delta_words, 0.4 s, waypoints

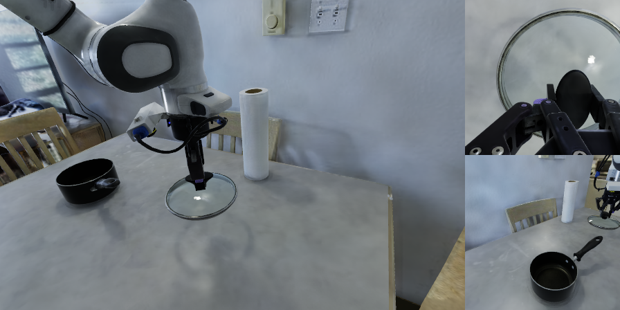R -98 291 437, -1 100 1, -16 -1 99, 37. Camera 428, -3 47 88, 100 7 0

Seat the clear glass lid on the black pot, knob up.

R left 166 up 80 away 60 tipnear 4 cw 1 close 37
